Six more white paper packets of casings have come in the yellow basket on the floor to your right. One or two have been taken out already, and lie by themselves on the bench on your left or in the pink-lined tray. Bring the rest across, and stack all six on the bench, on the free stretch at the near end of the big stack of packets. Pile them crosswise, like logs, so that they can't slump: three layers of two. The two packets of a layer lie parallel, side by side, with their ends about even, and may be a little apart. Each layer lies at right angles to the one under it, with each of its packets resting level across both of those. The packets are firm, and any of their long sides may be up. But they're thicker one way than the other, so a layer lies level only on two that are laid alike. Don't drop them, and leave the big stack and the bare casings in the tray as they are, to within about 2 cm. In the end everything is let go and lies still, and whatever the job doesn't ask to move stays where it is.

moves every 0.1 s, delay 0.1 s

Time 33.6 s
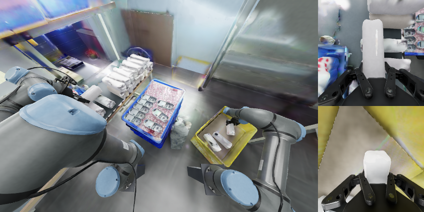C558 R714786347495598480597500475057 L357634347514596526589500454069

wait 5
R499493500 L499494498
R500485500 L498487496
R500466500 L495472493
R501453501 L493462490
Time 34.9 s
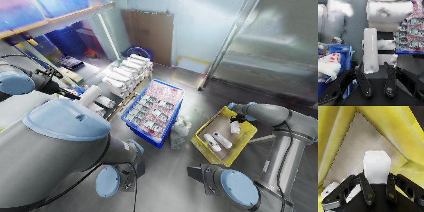C558 R714758347495598480597500475057 L357611340514596526588500453069

R475428501501503500490 L560486473500510500500
R467430501501506500490 L563493475500510500500
R455438500500511500490 L566500476500510500500
R449443500500513500490 L565499476500510500500
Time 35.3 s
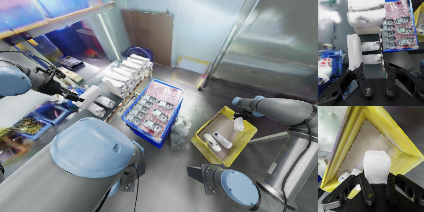C558 R705736347494598481596500470057 L377607331517596524583500444069

R440452500500514500490 L566501476500510500500
R437456500500514500490 L566501477500510500500
R434461500500514500490 L567502480501511500500
R434461499500514500490 L567502482500511500500
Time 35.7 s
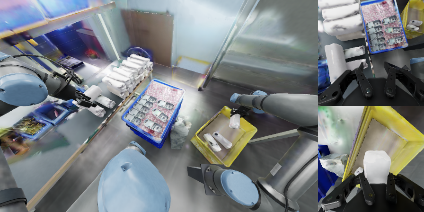C558 R681718346490598482588500452057 L404608322520596522574500432069

R433462499501514500490 L568504487500511500500
R433462500501514500490 L569504490500510500500
R433462500500514500490 L569506495500510500514
R433462500500513500490 L569507498500510500514
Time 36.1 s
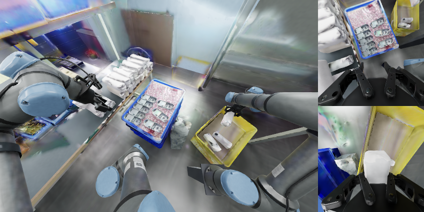C558 R660706346488598484580500440057 L425609318522596519565500424069

R433462499500513500490 L569509504500510500514
R433462499500514500490 L569509506500510500500
R433462500500514500490 L568511512500510500500
R433462499500514500490 L567512514500510500500
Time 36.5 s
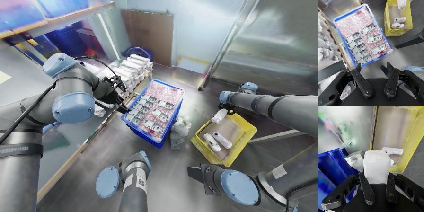C558 R634691346485598486567500425057 L454612319525596516554500416083

R433463498500514500490 L566513518500510500500
R432462498500514501490 L567513518500510500500
R433463498500514501490 L566513520500510500500
R433463498500513500490 L566513520500510500500
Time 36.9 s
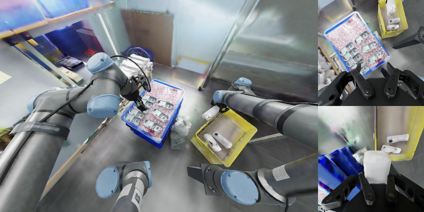C558 R610678345482598489553500415057 L478617325526596513543500410083

R433463498500514500490 L566512520500510500500
R433463498500513500490 L566512520500510500500
R433463498500514501490 L566512520500510500500
R433463498500513500490 L566513521500510500500
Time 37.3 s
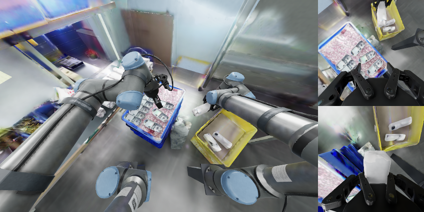C558 R586665345481598492538500407057 L501622332528596509531500405083

R434463498500514500490 L565513520500510500500
R434462499500513500490 L564512520500509500500
R443467499500512500490 L555511517500508500500
R450471499500510500490 L547509515500507500500
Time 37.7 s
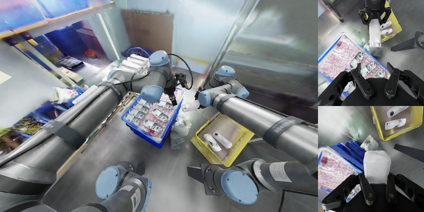C558 R563652344480598495522500402057 L524626339529596505520500402083

R466480499500507500490 L531507510500505500500
R475485500500505500490 L522504508500503500500
R489493500 L510502504
R495496500 L505500503
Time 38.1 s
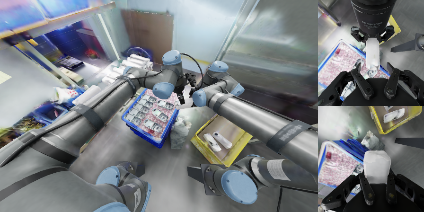C558 R553647344480598496515499401056 L533628341529596504515499401083

hold
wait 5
L502507501
L503514501
L507526500
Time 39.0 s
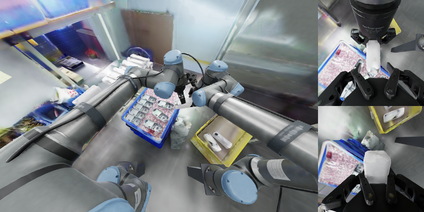C558 R553646344480598497515500401056 L534629342529596504515500401083

L509533500
L511538501
L511538501
L509530501
